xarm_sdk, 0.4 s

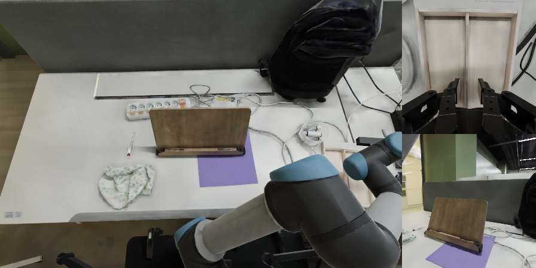R 380 -602 96, -1 -12 -99, -17 -98 13, 28. Camera 152 40 1021, 41 -2 -91, -4 -100 0
arm.set_servo_cartesian([379.5, -602.1, 96.1, 172.8, -0.4, -10.0])
arm.set_gripper_position(278)

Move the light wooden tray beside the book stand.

arm.set_servo_cartesian([378.1, -600.4, 90.1, 172.8, -0.3, -10.0])
arm.set_gripper_position(276)
